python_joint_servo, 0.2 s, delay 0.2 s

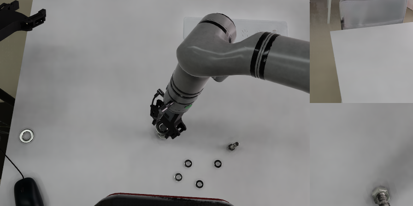R joints 78 101 -153 -60 -81 -64 281, 279 -5 85, -17 17 -97, -71 -70 0, 36. L joints -21 -116 52 74 134 59 -129, 524 317 163, 78 -23 -58, -29 -96 0, 62. Camera 125 8 801, 28 1 -96, 4 -100 0
right.servo_j([1.360, 1.760, -2.666, -1.056, -1.410, -1.114, 4.912])
right.gripper.move(0.036)
left.servo_j([-0.367, -2.023, 0.916, 1.289, 2.336, 1.035, -2.256])
left.gripper.move(0.062)

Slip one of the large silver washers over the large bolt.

right.servo_j([1.354, 1.778, -2.671, -1.033, -1.413, -1.108, 4.892])
right.gripper.move(0.031)
